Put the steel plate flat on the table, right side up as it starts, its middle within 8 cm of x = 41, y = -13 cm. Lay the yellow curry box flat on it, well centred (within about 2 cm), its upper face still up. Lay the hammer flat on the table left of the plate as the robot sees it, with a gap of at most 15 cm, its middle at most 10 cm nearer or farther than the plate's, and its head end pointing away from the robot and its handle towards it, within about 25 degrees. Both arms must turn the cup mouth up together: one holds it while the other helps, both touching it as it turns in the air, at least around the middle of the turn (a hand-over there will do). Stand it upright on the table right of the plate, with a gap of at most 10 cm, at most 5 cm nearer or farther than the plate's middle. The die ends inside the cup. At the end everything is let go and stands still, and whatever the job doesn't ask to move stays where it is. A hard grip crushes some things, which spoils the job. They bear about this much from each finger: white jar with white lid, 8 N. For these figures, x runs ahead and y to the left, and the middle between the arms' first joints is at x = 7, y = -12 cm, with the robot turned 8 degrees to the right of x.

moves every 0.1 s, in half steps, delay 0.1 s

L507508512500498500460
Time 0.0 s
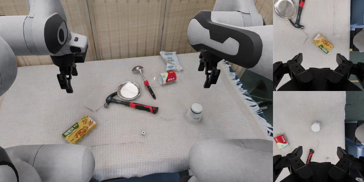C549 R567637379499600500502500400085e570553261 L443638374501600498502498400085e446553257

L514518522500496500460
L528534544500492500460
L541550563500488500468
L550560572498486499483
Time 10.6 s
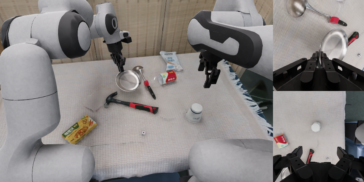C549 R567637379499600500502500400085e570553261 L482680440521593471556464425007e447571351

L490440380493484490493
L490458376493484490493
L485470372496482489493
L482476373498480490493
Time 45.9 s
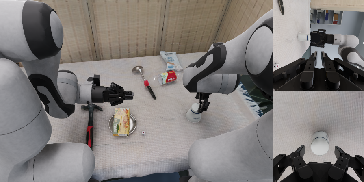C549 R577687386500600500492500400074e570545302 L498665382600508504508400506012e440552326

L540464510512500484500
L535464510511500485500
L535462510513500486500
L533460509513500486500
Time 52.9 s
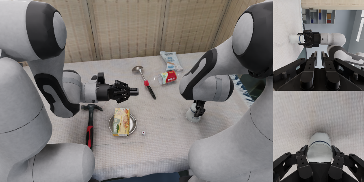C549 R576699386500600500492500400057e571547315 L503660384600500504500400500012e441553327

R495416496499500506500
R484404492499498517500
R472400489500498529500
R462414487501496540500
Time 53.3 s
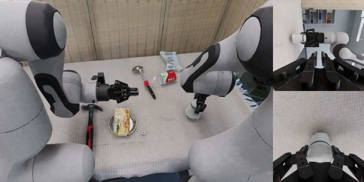C549 R575692388495600499492498400057e571546309 L503660384600500504500400500012e441553327

R457430484501496549500
R455442483500496553500
R454448485499496555500
R452450489499494555500
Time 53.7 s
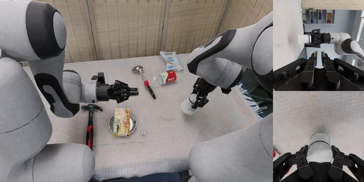C549 R568682387471596499494497400057e573545300 L503660384600500504500400500012e441553327

R451450490499494555500
R449452491501494555500
R447456491501496555500
R446460492501496555500
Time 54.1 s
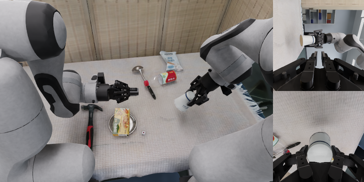C549 R561676386445584499497496400057e575545300 L503660384600500504500400500012e441553327

R448464493499496555500
R452470495499494555500
R453472496497494554500
R453474496497494554500
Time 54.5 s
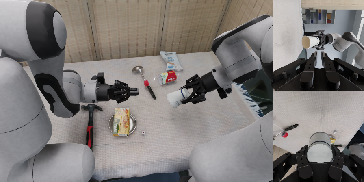C549 R552669385424564499499497400057e576545303 L503660384600500504500400500012e441553327

R453476498497494554500
R451478497499496555500
R451480497499496555500
R452482495499496555500
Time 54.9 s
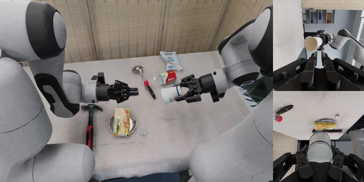C549 R543665385409541498501498400057e576547313 L503660384600500504500400500012e441553327

R452482493499496555500
R452484495500496553500
R452486495499496548500
R467490495499496535500
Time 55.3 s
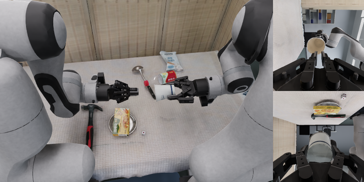C549 R535661385401515498502500400057e574551326 L503660384600500504500400500012e441553327

R467492495498496523500
R471490495498498514500
R473484496499498513500
R474482494499498511500
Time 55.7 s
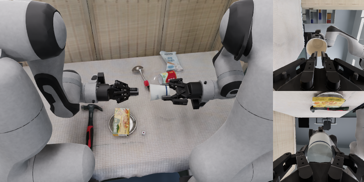C549 R529662385400504497503500400057e573554334 L503660384600500504500400500012e441553327

R477484492499498511500
R483488490498498508500
R484490488497498507500
R482492487497498505500
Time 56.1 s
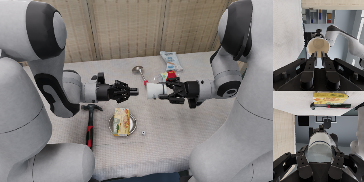C549 R526661386400502497503501400057e572554334 L503660384600500504500400500012e441553327

R480492486497498505500
R480494486
R487494485
R492496485
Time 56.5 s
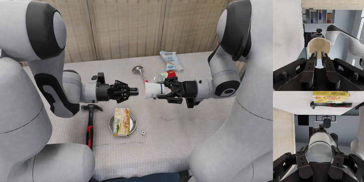C549 R524661386400501496504501400057e571554334 L503660384600500504500400500012e441553327

R496496485
R498496486
R498496486
R497496488
R498494490
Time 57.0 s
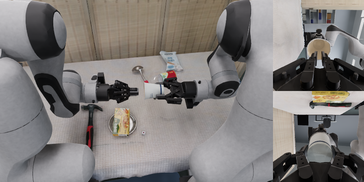C549 R523661385400501496504500400057e571554334 L503660384600500504500400500012e441553327

R498494495
R501494498
R502496501
R502496501
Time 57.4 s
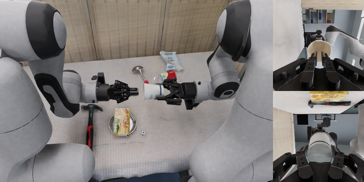C549 R523661384400500496504500400057e571554334 L503660384600500504500400500012e441553327

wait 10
L505500498
L512498499
L517498497
L521498499
L520496500
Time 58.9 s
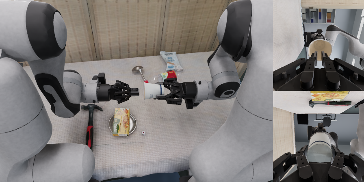C549 R523660384400499496504500400057e571554334 L504660383600500503500400500012e441553327

L521496503500496500512
L523496507498496499512
L523496507498496499511
L525496507
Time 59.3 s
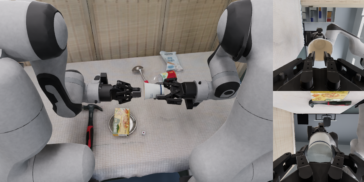C549 R523660384400499496504500400057e571554334 L506660383600500502500400500024e442553327

L525496507
L525498507
L528498506
L530498507
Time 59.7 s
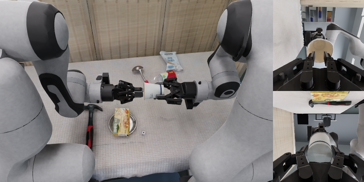C549 R523660384400499496504500400057e571554334 L509660383600499501499400500024e443553327

L530498507
L530498507
L530498507
L530498507
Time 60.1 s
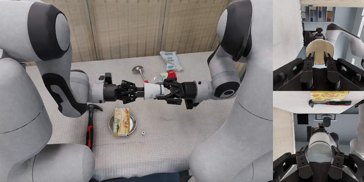C549 R523660384400499496504500400057e571554334 L511659383600499501499400500024e443553327

L530498507
L530498507
L532498508
L531498510
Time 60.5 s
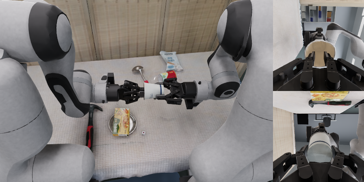C549 R523660384400499496504500400057e571554334 L514659383600499502499400500024e444553327

L532498508
L534498507
R496500498 L534498507
R495500497 L537498506
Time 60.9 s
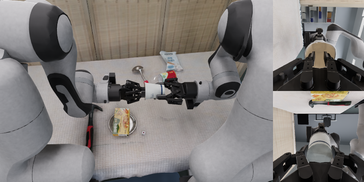C549 R524660384400500497503500400057e572554334 L516660383600500502500400500024e445553327

R495500497 L533496505
R495500497 L531496504
R494500499 L530496503
R494500499 L529496505
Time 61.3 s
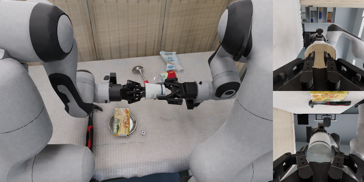C549 R524660384400500496504500400057e572554334 L517660383600500503500400500024e445553327

R494500499 L527496504
R494500499 L526496501
R492500498 L524496500
R492500498 L522496501
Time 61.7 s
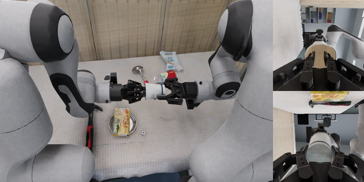C549 R524660384400500497503500400057e572554334 L517660384600500503500400500024e446553327

R492500498 L522496501
R494500499500498500523 L520496500
R496500498500498500523 L518496500
R509498500500498500522 L510498498
R527498504500500500509 L497500501
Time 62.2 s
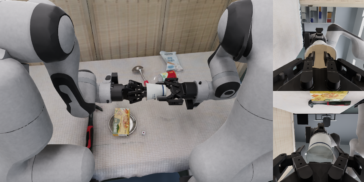C549 R523660384400500496504500400075e572554334 L519659383600500502500400500024e446553327

R559498506 L485502504
R588496510 L479502503
R606494514 L474502503
R616492521 L472504502501496503500
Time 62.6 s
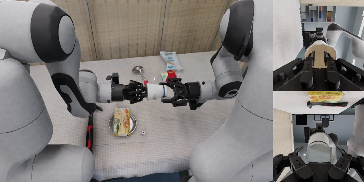C549 R529660382400500494506500400080e573554334 L519659383600500502500400500024e446553327

R617492524 L473506501499496506500
R614492525 L472506498500498509500
R583500521 L476504495501498507500
R583508521 L480504495500500513500
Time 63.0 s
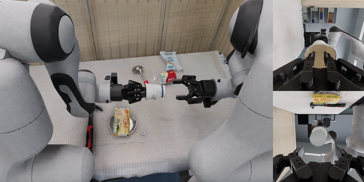C549 R544656384400500496504501400080e578555334 L517661384600502504502400500024e446553327

R587514521 L483506494501500522500
R600518523 L486506493500500529500
R585518522 L491498491500502524500
R581524520 L500500487501502531500
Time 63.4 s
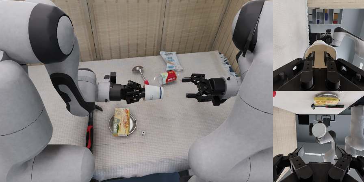C549 R554656386400501496504500400080e581557337 L516664385599511504511401501024e446552325

R576528516 L503508484500502542500
R558526512 L504518482500502551500
R542520509 L505518480499502555500
R528516506 L502516481500502557500
